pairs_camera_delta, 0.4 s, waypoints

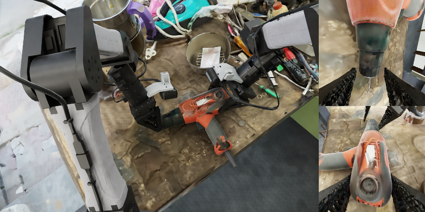R 160 -18 712, -60 58 55, -30 -80 52, 69. L -10 47 718, 48 73 49, 21 44 -87, 57. Camera 677, -22 -47 -86

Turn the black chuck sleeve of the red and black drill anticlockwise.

R: position x=+0 y=+0 z=+0 rotation rx=+0.3 ry=-0.6 rz=-0.4 grip=-13 | L: position x=-9 y=-26 z=-7 rotation rx=+33.9 ry=-13.2 rz=+0.7 grip=+2
